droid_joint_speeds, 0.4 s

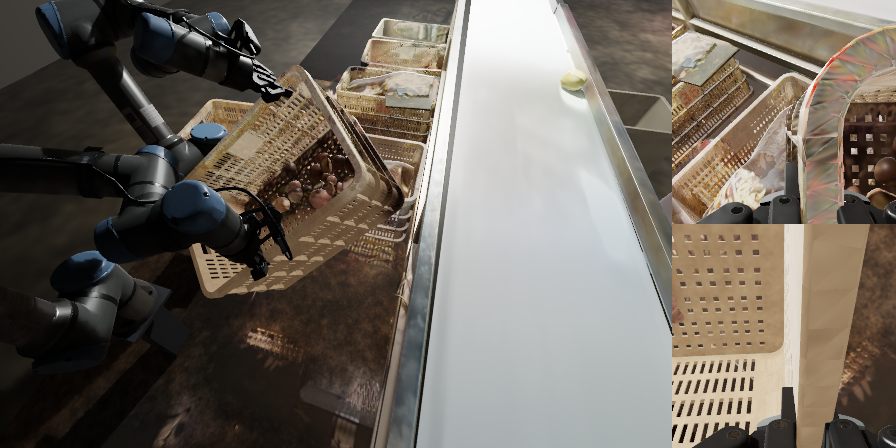R joints -60 -76 -122 -61 104 -11, 395 -129 504, 3 30 -95, 67 -72 -20, 14. L joints -110 -58 -118 -69 142 -46, 331 232 723, 51 64 -57, 67 -72 -20, 13. Camera 670 -434 1122, -18 59 -79, 95 30 0

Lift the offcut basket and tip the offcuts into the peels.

[0.19, -0.13, 0.21, 0.30, 0.22, 0.28, 1.00, 0.19, -0.05, 0.32, 0.27, 0.24, 0.70, 1.00]
